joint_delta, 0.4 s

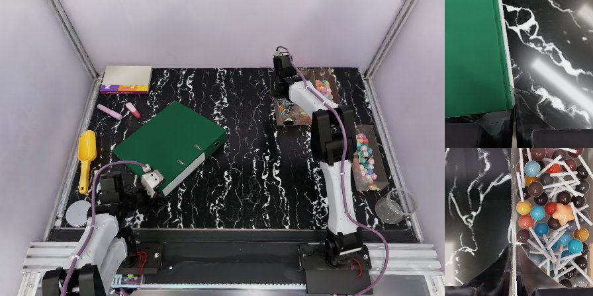R joints 14 139 115 -22 10 10, 598 -178 58, 71 0 -71, 1 -100 0, 2. L joints 6 45 7 -14 44 41, 182 227 27, 52 -64 -57, -77 -64 1, 3. Camera -176 9 949, 51 2 -86, 1 -100 -2

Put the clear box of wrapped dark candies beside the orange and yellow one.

R501497496500501501530 L500500500500500500497
